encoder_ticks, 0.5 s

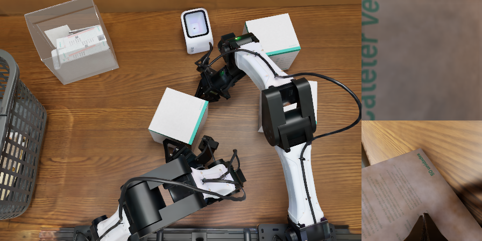R joints 17 146 118 -76 -53 -1, 386 10 59, -36 72 -59, 3 -63 -78, 0. L joints -66 122 61 -63 -67 -47, 243 79 68, 75 56 -34, -15 -36 -92, 62. Camera 30 24 915, 33 3 -94, -1 -100 -4
2241,3712,3386,1185,1442,2040,0,1295,3434,2742,1331,1288,1510,62

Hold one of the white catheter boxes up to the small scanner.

2266,3720,3357,1176,1375,2032,0,1297,3456,2767,1360,1201,1510,62
